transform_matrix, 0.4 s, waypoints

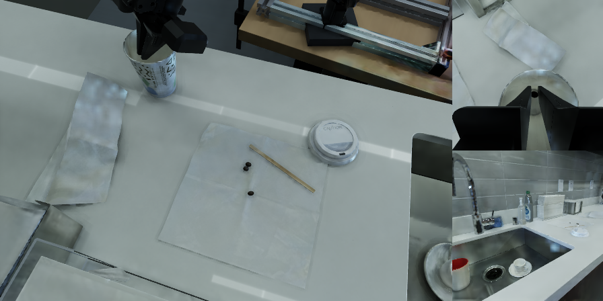R 320 -438 107, 33 -45 -83, -81 -58 0, 7. Camera 720 -320 516, -46 3 -89, 3 100 2
matrix: 0.483 -0.811 0.329 0.320 -0.675 -0.585 -0.450 -0.438 0.557 -0.005 -0.830 0.107; gripper: 0.007

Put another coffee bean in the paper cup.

matrix: 0.494 -0.811 0.312 0.318 -0.689 -0.584 -0.428 -0.443 0.530 -0.003 -0.848 0.091; gripper: 0.021
